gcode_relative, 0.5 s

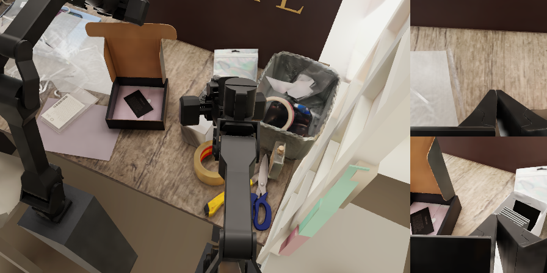R 337 -69 219, 72 53 -45, 53 -84 -14, 0. L 468 238 256, 56 0 -83, 1 -100 0, 0. Camera -137 -240 882, 47 19 -86, 38 -92 0

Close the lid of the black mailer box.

T2 G91 G1 X5.5 Y3.1 Z-24.0 A-0.1 B7.2 C0.2 S0.0
